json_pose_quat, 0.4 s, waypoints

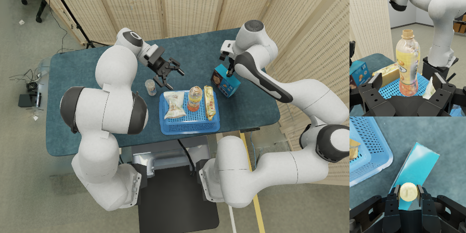R 510 -358 181, -1 0 -100, 89 -45 -1, 28. L 423 -66 273, -59 -73 -34, -78 63 -1, 85. Camera -5 -37 1078, 30 -1 -95, -6 -100 -1
{"right": {"position": [0.510, -0.358, 0.181], "rotation": [0.004, -0.853, -0.522, 0.002], "gripper": 0.028}, "left": {"position": [0.423, -0.066, 0.273], "rotation": [0.516, 0.349, -0.741, 0.250], "gripper": 0.085}}

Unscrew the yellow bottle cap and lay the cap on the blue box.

{"right": {"position": [0.511, -0.357, 0.165], "rotation": [0.003, -0.853, -0.523, 0.001], "gripper": 0.000}, "left": {"position": [0.426, -0.061, 0.277], "rotation": [0.517, 0.350, -0.741, 0.248]}}
